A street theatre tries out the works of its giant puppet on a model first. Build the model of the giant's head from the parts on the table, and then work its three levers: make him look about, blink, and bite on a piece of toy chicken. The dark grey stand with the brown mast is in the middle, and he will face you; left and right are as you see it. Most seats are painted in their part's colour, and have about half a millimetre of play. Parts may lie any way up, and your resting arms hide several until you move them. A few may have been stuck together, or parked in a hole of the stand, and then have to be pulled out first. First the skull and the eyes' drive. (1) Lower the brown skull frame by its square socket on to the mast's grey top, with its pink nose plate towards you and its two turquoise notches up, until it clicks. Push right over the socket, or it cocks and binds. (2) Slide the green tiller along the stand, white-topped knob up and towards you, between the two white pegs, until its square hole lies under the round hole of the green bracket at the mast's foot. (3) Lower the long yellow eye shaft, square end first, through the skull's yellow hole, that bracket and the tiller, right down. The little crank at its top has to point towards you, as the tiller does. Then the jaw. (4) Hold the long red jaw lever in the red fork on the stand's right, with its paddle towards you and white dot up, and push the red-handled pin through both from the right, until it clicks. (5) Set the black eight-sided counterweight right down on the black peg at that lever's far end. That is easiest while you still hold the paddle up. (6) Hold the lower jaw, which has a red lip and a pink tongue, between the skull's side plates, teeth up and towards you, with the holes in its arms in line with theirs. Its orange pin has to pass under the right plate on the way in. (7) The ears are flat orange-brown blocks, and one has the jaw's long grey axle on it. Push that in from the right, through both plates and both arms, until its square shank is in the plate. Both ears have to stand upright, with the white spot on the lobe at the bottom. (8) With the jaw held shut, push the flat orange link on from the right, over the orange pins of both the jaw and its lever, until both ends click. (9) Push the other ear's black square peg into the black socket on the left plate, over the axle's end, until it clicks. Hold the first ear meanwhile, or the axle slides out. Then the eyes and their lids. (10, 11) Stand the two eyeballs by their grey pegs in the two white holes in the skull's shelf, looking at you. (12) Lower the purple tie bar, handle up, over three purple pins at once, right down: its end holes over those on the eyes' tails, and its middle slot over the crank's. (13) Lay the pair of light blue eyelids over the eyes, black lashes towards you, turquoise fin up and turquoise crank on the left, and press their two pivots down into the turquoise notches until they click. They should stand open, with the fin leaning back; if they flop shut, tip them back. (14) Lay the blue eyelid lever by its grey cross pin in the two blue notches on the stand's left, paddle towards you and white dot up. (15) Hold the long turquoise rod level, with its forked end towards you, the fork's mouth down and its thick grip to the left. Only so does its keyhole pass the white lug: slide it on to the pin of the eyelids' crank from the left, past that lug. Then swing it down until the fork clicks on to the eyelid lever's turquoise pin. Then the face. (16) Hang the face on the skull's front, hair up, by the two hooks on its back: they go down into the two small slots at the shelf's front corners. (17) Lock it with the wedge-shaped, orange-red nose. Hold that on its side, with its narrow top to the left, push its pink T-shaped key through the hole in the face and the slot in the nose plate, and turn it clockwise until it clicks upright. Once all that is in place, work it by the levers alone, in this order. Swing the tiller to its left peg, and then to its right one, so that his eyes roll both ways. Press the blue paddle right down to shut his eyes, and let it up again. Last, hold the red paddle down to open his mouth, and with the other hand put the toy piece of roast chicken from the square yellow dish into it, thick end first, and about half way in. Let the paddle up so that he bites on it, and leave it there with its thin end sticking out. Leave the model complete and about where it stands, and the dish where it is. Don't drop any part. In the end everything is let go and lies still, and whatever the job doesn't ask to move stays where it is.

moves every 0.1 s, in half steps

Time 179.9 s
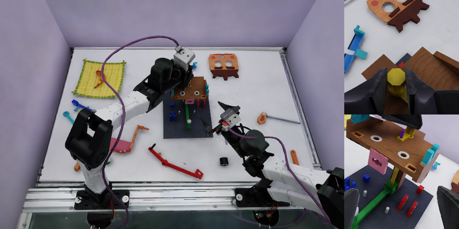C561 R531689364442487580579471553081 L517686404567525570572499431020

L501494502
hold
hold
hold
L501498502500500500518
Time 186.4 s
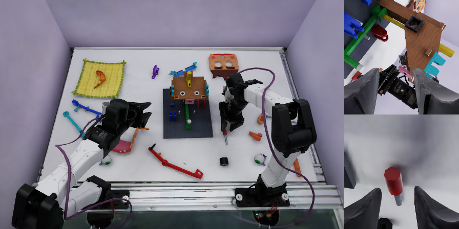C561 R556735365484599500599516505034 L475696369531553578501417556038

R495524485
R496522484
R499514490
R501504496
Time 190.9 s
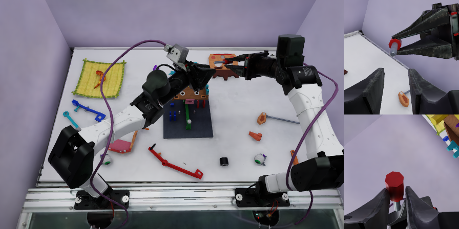C561 R543652389441548565498579439016 L529649379578480559550463422027

R498488501506500500490 L498504501
L498504501
R501502504 L498504501
R503504503 L498504501
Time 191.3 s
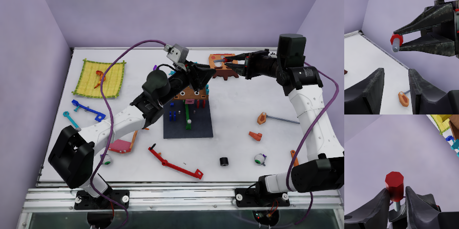C561 R543651389441547566498581441016 L529649379578480559550463422027

R503504501 L498504501
R503504501 L498504501
R503504501
R503504501
R501504502 L498504501
R501504502
R501504502 L500504500
R503504501
R501504502
hold
L498504501
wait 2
L513500512
L525496521496500501500
L525494523
L528488526
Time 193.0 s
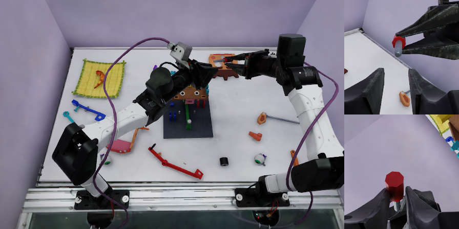C561 R543651389441547566498580441016 L532650382578482560550462422027

L526484520
L521482516
L522484513
L520486510
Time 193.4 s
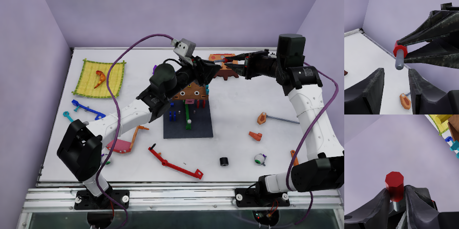C561 R543651389441547565498580440016 L534650384578483560551462423027

L523484511
L518484508
L519484506
L520484508
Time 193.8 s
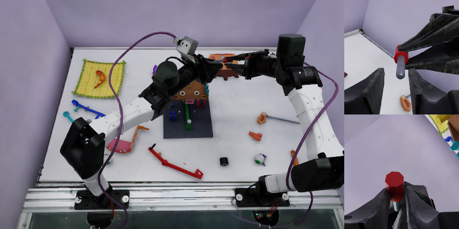C561 R543651389441547565498580440016 L536649386578483560551462423027

L522482509
L517484507
L514488503
L511488500
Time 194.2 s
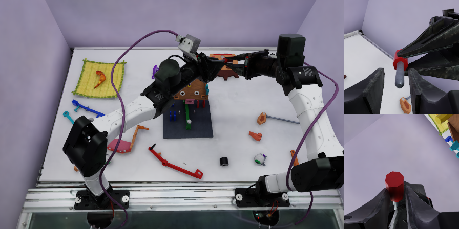C561 R543651389441547565498580440016 L537649387579483559550462422027

L509486501
L509486501
L509486501
L508488499
